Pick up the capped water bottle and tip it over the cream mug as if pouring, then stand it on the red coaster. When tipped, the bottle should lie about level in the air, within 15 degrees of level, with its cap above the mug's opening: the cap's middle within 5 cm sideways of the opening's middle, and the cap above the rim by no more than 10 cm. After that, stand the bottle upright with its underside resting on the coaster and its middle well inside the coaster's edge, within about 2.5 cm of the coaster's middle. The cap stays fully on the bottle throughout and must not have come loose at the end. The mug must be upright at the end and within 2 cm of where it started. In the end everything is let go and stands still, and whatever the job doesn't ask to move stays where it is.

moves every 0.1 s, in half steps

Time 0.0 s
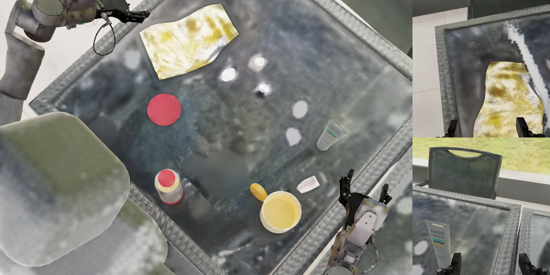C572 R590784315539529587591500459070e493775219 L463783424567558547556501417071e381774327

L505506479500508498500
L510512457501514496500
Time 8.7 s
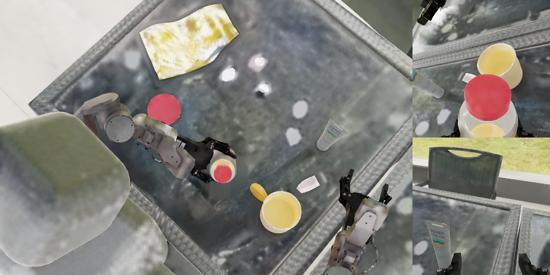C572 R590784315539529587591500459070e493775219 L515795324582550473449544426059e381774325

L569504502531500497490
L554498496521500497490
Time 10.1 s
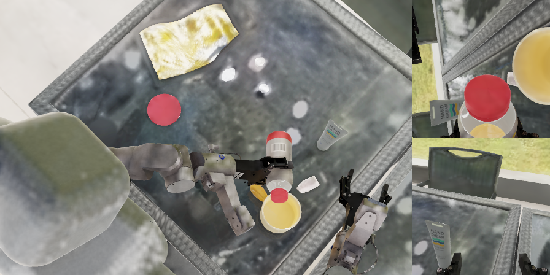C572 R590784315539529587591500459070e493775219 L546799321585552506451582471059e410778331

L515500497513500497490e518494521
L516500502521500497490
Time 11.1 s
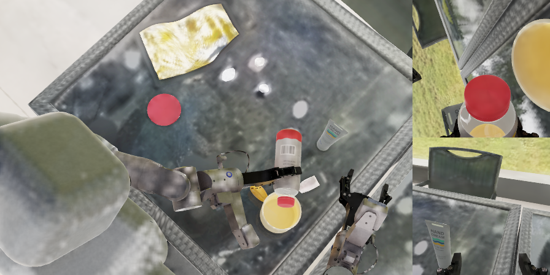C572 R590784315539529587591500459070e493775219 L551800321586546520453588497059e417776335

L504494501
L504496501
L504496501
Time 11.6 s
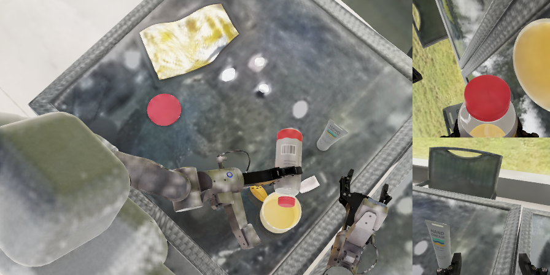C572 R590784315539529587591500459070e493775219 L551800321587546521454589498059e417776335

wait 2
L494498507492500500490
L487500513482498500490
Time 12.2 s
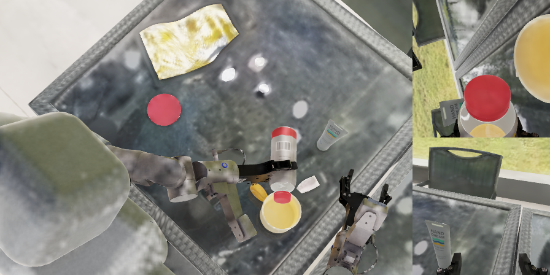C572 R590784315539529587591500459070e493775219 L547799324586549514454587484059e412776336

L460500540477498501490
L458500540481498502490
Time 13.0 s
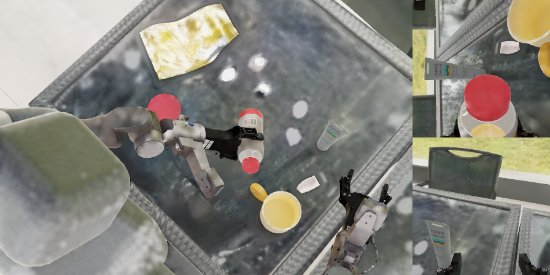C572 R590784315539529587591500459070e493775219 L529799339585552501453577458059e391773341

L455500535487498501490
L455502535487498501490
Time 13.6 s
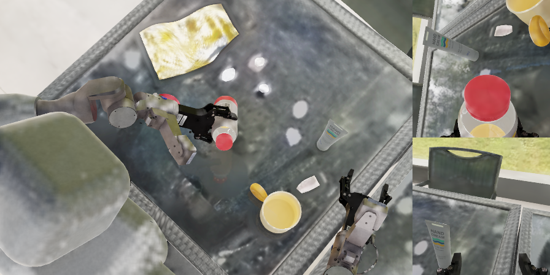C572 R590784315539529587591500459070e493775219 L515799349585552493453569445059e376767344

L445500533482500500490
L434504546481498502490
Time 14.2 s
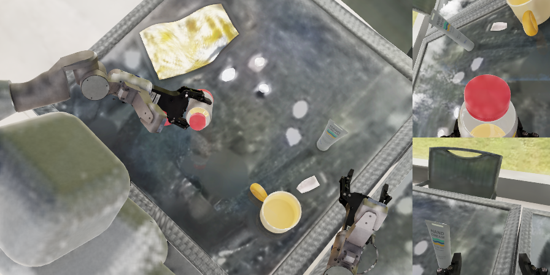C572 R590784315539529587591500459070e493775219 L499799359585550484454556431059e365758346

L451508534487498503490
L452510532483498504490
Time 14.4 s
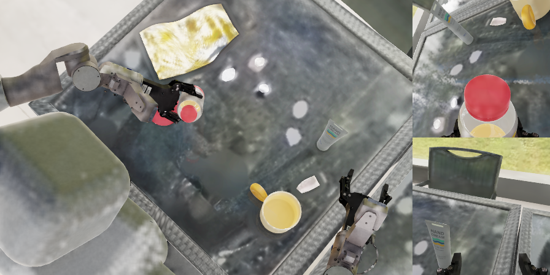C572 R590784315539529587591500459070e493775219 L495800362585550481454552428059e362756346

L441508532473498502490
L439512541477496503490
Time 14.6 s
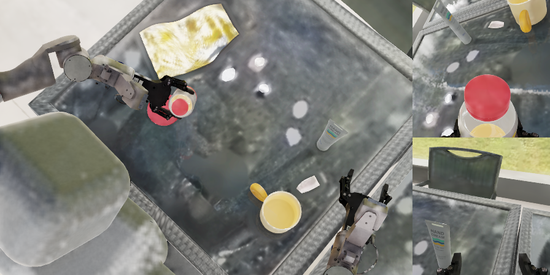C572 R590784315539529587591500459070e493775219 L489800365585548477454544423059e360753346

L445514534474498504490
L452512528472498504490
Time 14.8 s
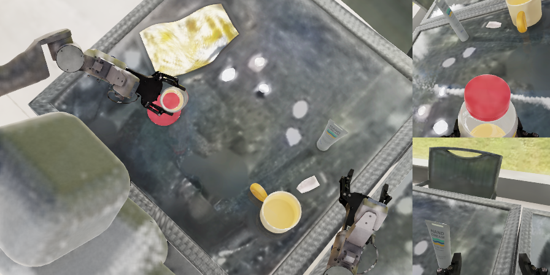C572 R590784315539529587591500459070e493775219 L484801367584546473454536418059e358751347

L461512528477496503490
L469510519475498502490
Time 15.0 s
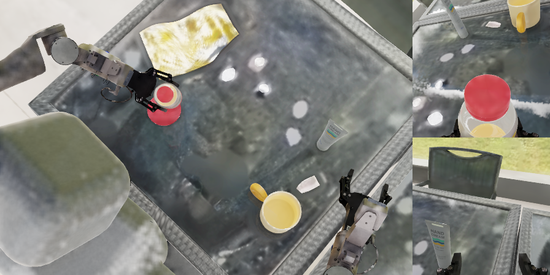C572 R590784315539529587591500459070e493775219 L481802369584544470455528415059e358751347

L474510515471498501490
L482508516477498501490
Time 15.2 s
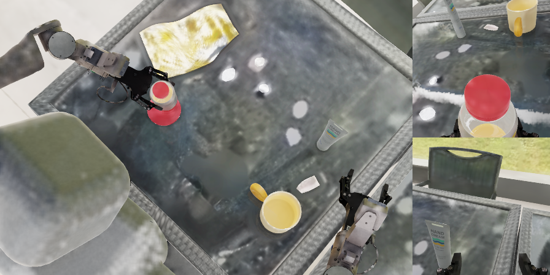C572 R590784315539529587591500459070e493775219 L479803371584542466455519413059e359751348

L488510509471498500490
L493508504465496500490
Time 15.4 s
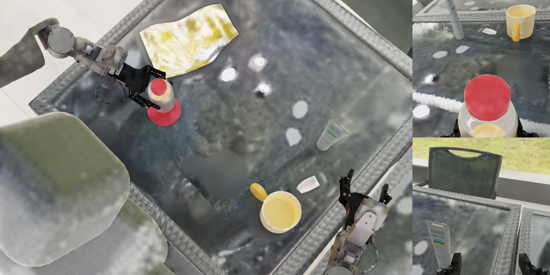C572 R590784315539529587591500459070e493775219 L478804371585538462456509411059e360752348

L495508505477496501490
L499508504490498500490
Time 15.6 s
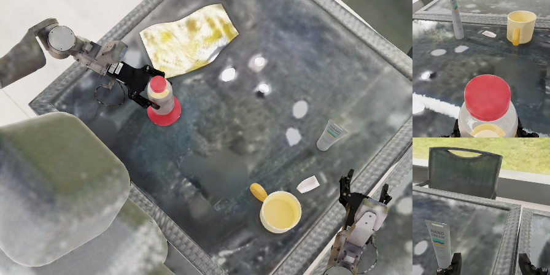C572 R590784315539529587591500459070e493775219 L477805372585536461457503410059e361754348

L500510502494500501490
L500512500494500501490
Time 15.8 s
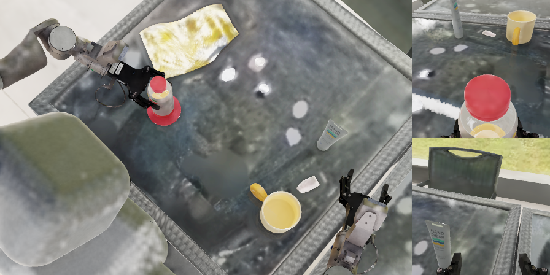C572 R590784315539529587591500459070e493775219 L477806372585535460457501410059e362754348

L500508500
L498504500
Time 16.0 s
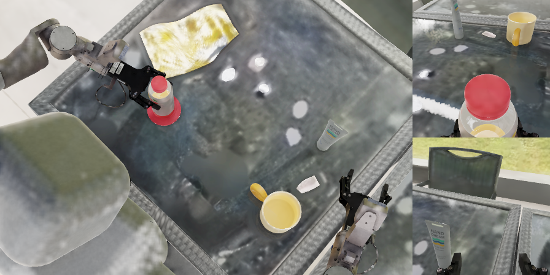C572 R590784315539529587591500459070e493775219 L477807372585535460457501410059e362755348

L498504500
L498504500
L496504499
L496504499
L496504499
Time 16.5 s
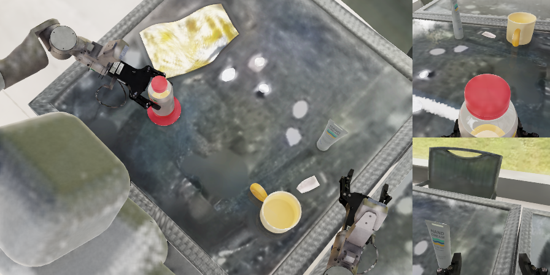C572 R590784315539529587591500459070e493775219 L478807372585534460457501410059e363755348

L498504500
L498504500
L498504500
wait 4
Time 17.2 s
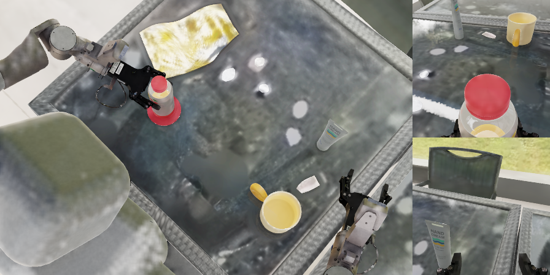C572 R590784315539529587591500459070e493775219 L477807372585534460457500410059e363755348

L498502500498500500514
L498502500498500500513
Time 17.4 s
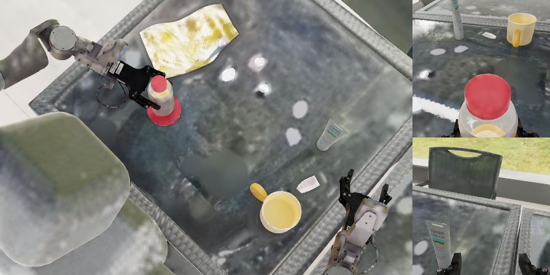C572 R590784315539529587591500459070e493775219 L477807372585534460457500410063e363755348

L499502498500500502511
L502496499
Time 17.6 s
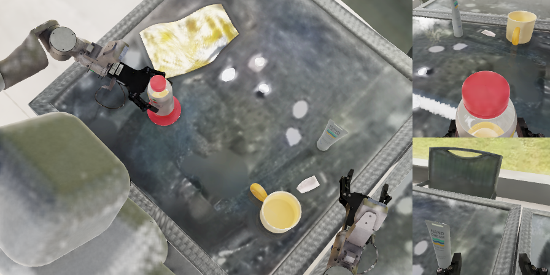C572 R590784315539529587591500459070e493775219 L477808372585535460457499410070e363755348

L502494500
L501496502
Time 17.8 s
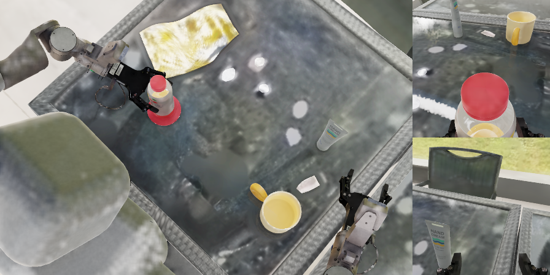C572 R590784315539529587591500459070e493775219 L477808372585535460457499410070e362755348

L501496502
L488480507
L475464513
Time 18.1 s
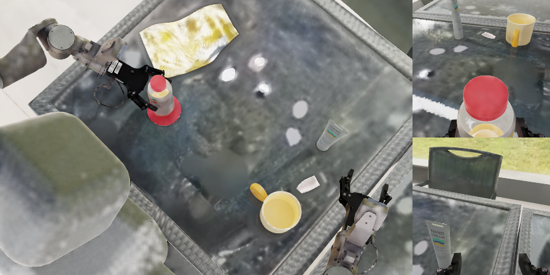C572 R590784315539529587591500459070e493775219 L476805373585534460457500410070e361753348

L454442522
L440424527
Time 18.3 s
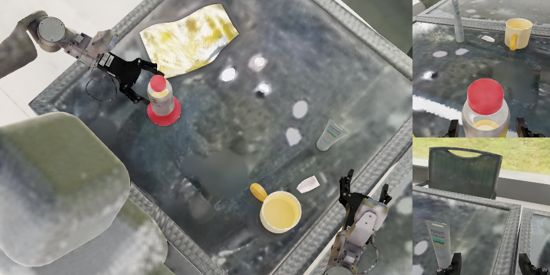C572 R590784315539529587591500459070e493775219 L471798375585534460457499409070e357748349

L436418530
L436420528e454404520
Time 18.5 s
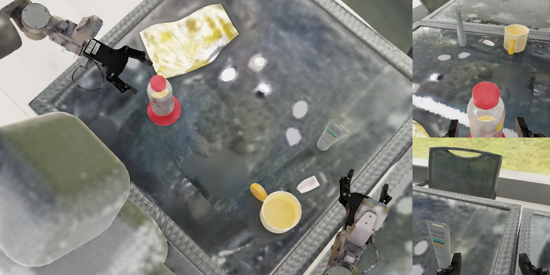C572 R590784315539529587591500459070e493775219 L465789378585533460458499409070e352741350

L461456516e474434516
L485494503
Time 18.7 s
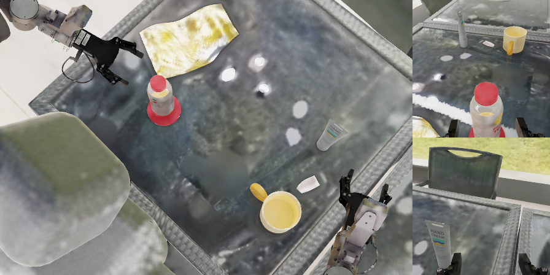C572 R590784315539529587591500459070e493775219 L461785380585534460458500409070e350734352

L497504495
hold
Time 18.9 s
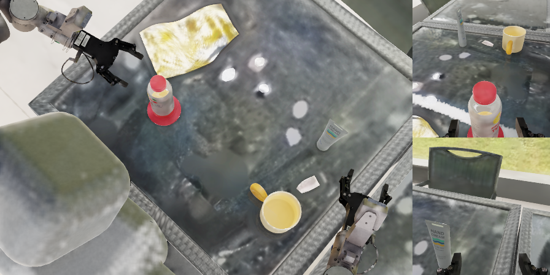C572 R590784315539529587591500459070e493775219 L461786380585535460457499410070e350734352

hold
hold
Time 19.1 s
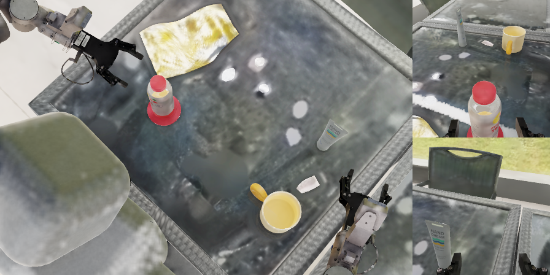C572 R590784315539529587591500459070e493775219 L461786379585535460457499410070e350734352

hold
hold
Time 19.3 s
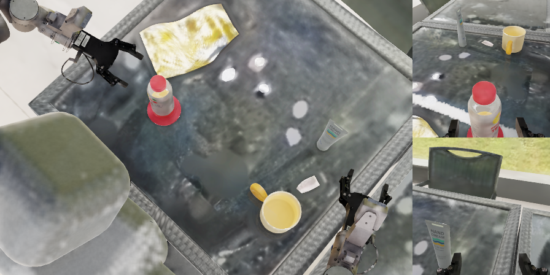C572 R590784315539529587591500459070e493775219 L461786379585535460457499410070e350734352

hold
hold
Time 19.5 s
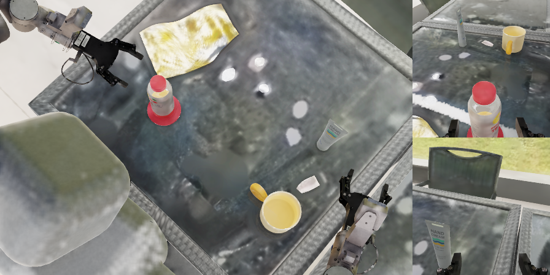C572 R590784315539529587591500459070e493775219 L461786379585535460457499410070e350734352

hold
hold
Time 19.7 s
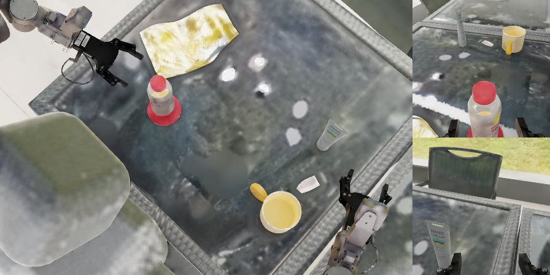C572 R590784315539529587591500459070e493775219 L461786379585535460457499410070e350734352

hold
hold
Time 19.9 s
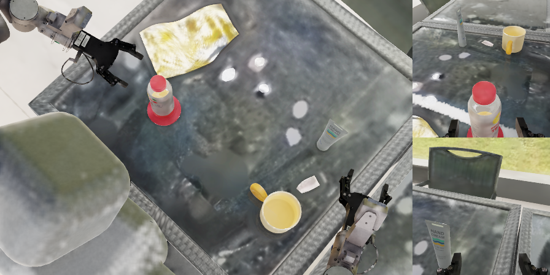C572 R590784315539529587591500459070e493775219 L461786379585535460457499410070e350734352

hold
hold
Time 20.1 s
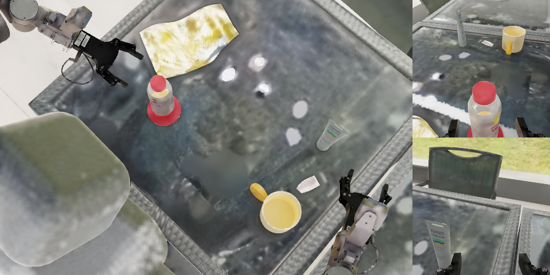C572 R590784315539529587591500459070e493775219 L461786379585535460457499410070e350734352

done
